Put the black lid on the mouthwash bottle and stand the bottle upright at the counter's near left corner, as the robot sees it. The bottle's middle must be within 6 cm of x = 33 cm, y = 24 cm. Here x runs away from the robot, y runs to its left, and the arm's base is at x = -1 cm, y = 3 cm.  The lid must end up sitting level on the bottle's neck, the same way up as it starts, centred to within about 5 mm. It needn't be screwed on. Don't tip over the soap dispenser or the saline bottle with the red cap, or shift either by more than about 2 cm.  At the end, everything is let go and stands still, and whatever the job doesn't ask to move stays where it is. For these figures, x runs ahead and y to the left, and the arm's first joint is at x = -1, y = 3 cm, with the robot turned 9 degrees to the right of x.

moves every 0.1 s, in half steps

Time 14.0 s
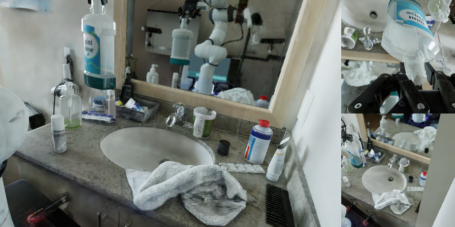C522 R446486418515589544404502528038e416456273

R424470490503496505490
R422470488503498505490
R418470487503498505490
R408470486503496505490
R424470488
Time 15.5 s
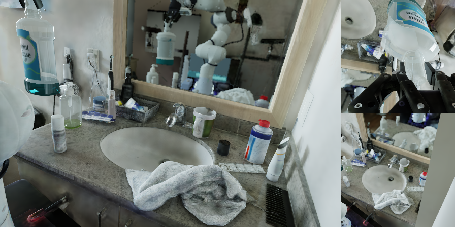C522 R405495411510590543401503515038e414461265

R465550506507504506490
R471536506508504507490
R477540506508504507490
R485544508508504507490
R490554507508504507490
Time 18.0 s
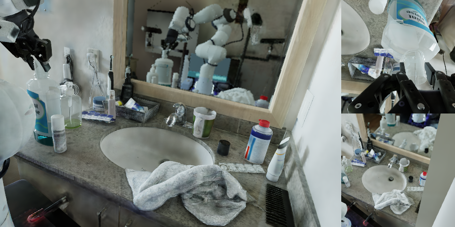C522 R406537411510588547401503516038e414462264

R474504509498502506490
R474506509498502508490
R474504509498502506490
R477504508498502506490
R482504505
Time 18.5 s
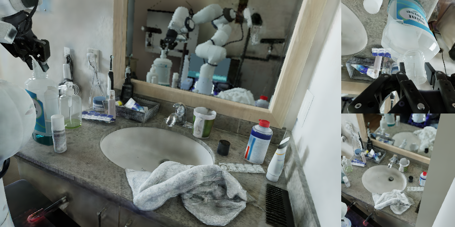C522 R405537412510587548402501517038e414461265

R487504502
R494502500
hold
R501502496
R501502496
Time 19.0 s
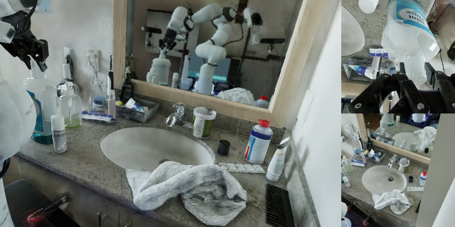C522 R403537413508588547402500517038e414460267

R502502494
R502502494
R502502494
R504502495
R504502495
R504502495
R504502495498500499524
R504502495498500499524
R504502495498500499524
R506498495498500499518
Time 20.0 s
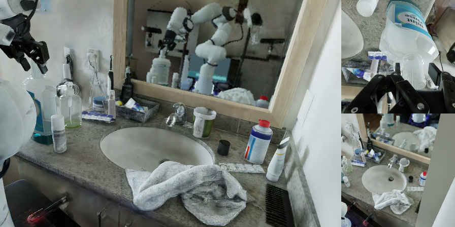C522 R402539412508589545401500517052e415459268

R511486499502500499509
R511480499
R511478499
R511480499
R511486499
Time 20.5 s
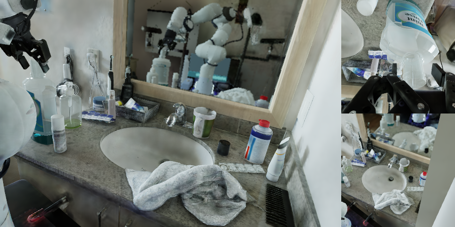C522 R402538413508588546402499517062e415459267

R509492496
R507500496
R505504497
R502484486
R500462477
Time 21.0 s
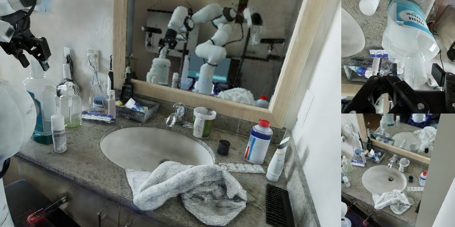C522 R403537411508588546402500518062e415461265

R512430460
R519404449
R544426456502500501500
R565460469502502501500
R584496483501504498500
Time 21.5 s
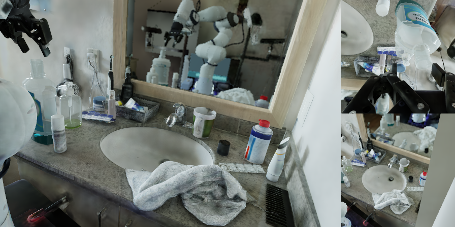C522 R410525405507588546402498519062e416468255

R571514493
R579526500499506496500
R588530507502510494500
R599534510502512494500
R584526512504510493500
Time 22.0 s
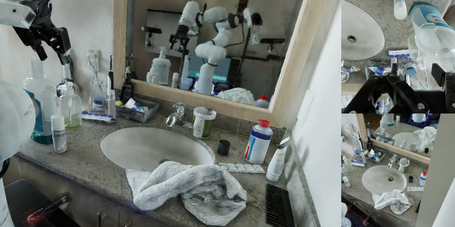C522 R423529403508590544403498524062e415469255

R585526514504510493500
R587528517504512493500
R597532518504514493500
R580528517504510493500
R584532518504512493500
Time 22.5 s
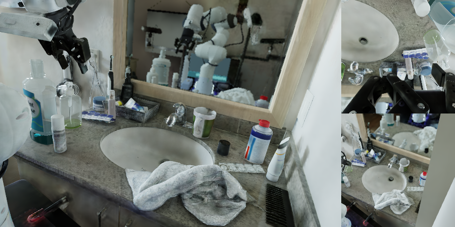C522 R437534403513589543405498531062e412468257

R588534519504514495500
R598536520502516494500
R582532520502512494500
R584532520502512494500
R588534521502514494500
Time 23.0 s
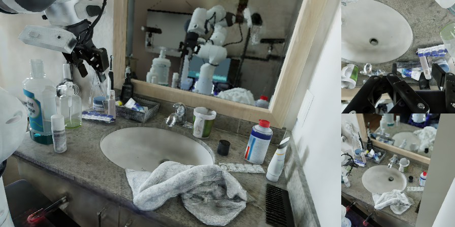C522 R450539404517589543408498540062e409464263

R598538520502516494500
R582534518502512494500
R584536518499514496500
R588536519499514496500
R598538520500518494500
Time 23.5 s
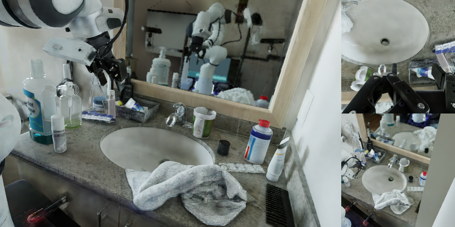C522 R464544404521589541413498549062e408459271

R582532520499514496500
R585532523499514496500
R588532526501514496500
R600534527501518496500
R583530524501514496500
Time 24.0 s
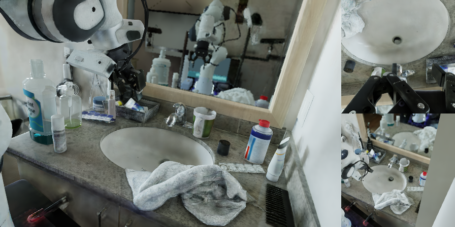C522 R477549404526589539417499557062e409454281

R585532524499514498500
R588534527501516498500
R599536526501518498500
R582532526501514498500
R583536528501516498500
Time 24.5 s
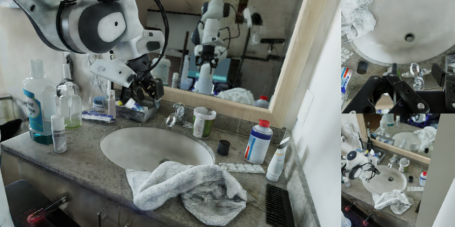C522 R493554404530589535423500564062e414449295

R587538529502516499500
R597540530502518499500
R579536529502514499500
R580538532502514499500
R582540532502514499500
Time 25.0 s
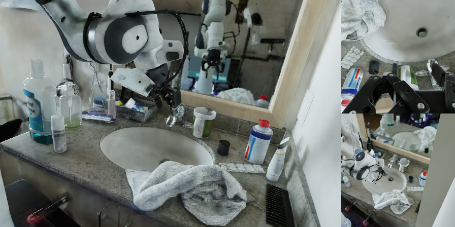C522 R506558404533589532429500570062e422447305

R591544532502514499500
R574538532502512499500
R578542533504510501500
R579544535504510501500
R590546534504510499500
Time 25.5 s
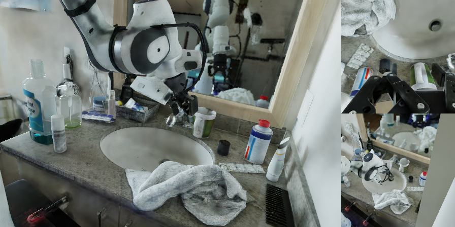C522 R519563405535589529434501575062e431446315

R574540534504508499500
R577544535504506499500
R579546537506504502500
R589548536506502502500
R574544534
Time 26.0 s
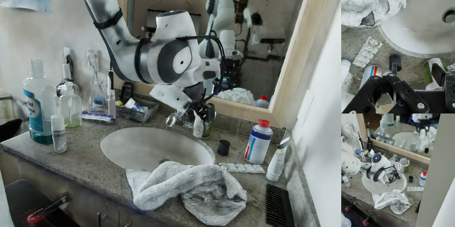C522 R535568406536589527438502578062e444449322

R576546532
R570544531
R568540530
R563538529
R554536528
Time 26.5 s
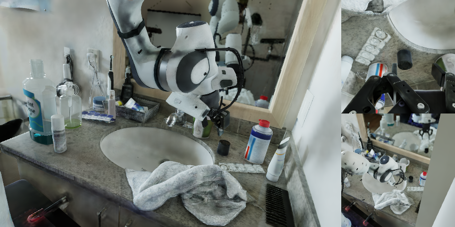C522 R546572406536589527438502578062e454452326

R538530528
R530528527
R526526526
R524526524
R524526524
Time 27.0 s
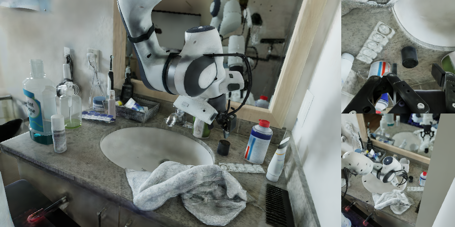C522 R551574407536589527438502578062e458454328

R524526524
R524526524
R520526525
R514524523
R510522524
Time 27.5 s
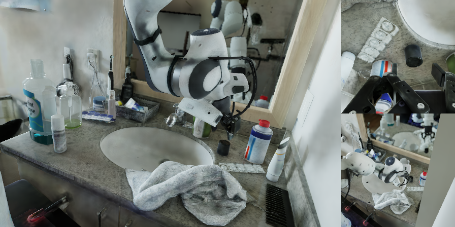C522 R554575407536589527438502578062e460455329

R505520524
R503518524
R502518523
R502518523
R501518519
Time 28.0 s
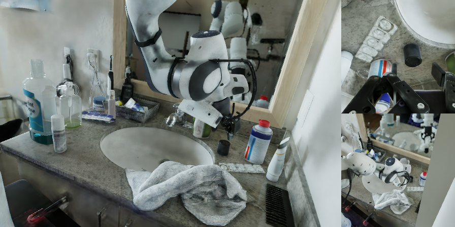C522 R554577409536589528437501578062e462456329

R502514513
R502508507
hold
R500496500
R499494498
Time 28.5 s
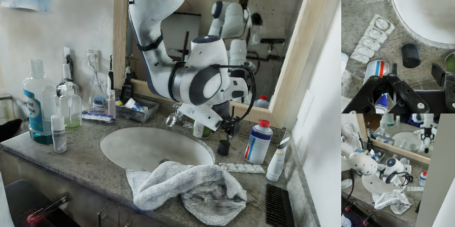C522 R555578410536588530437500578062e464457331

R499496498
R497496497
R497496497
R497496497
R497498497
R497498497
R497498497
R503514503
R510532509
R516550515
R523562521
R528564527
R527558529
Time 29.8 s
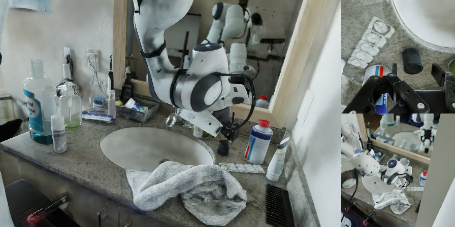C522 R556584411535589529437499578062e467460333

R526550526
R522540523
R521534521
R517532520
R517532520
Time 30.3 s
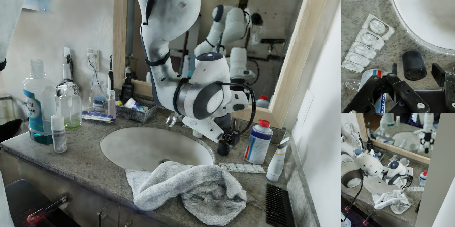C522 R559589413535589530437499578062e471463336

R515532519
R514530517
R513524514
R511520512
R509516511
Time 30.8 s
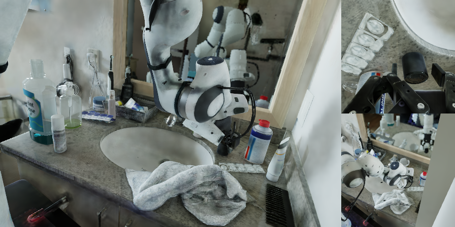C522 R559592414535589530437499577062e473465338

R507514510
R507512510
R508514509
R506512508
R505510506
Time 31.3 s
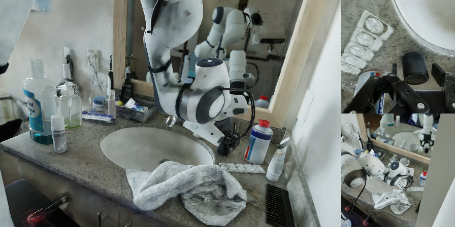C522 R560593415536589529437500577062e473466339

R503506503
hold
hold
R500496500
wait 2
R497498497
R497498497
R497498497
R497498497
R497498497
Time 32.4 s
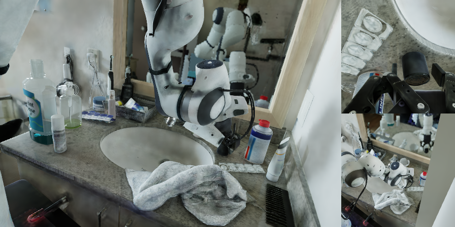C522 R561593416536588530437500578062e474467340

R497498497500500500460
R497498497500500500460
R497498497500500500460
R497498497500500500460
R497498497500500500460
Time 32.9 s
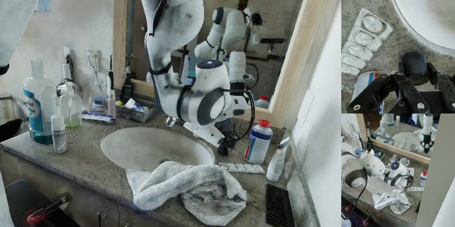C522 R561593416536588530437500578043e474467340

R497498497500500500460
R497498497500500500460
R497498497
R497498497
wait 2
R490476493
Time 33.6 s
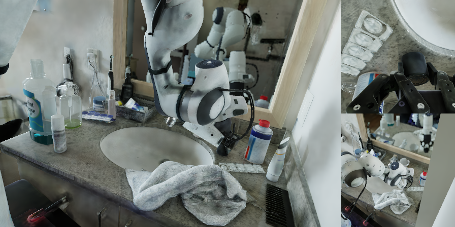C522 R560593415536588530437500578043e473466339

R481454486
R455418476
R432392468
R400380465498498501490
R378380463497496503490
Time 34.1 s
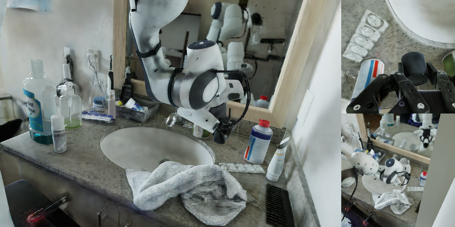C522 R553578414538587532436500577043e463458333

R360390466496492505490
R351400469494488505490
R364418473494484505490
R380434476493484502490
R393444480495484503490
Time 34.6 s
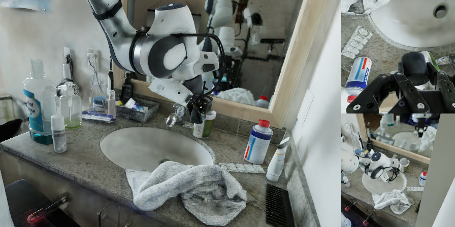C522 R529562411535587534431499573043e440448321

R418460487495486503490
R421462494497484503490
R420460498497482503490
R410456501498480501490
R425460501498484501490
